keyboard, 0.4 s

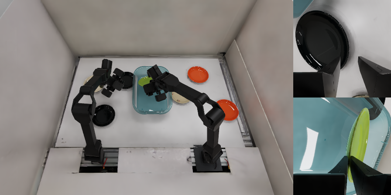R 45 820 546, -21 84 51, -31 -55 78, 2. L -197 886 592, 21 92 33, -51 39 -77, 27. Camera 948, 0 87 49, 100 0 0

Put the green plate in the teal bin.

R> d7 f31 s18 k1 l1 x2 L> d2 f15 w5
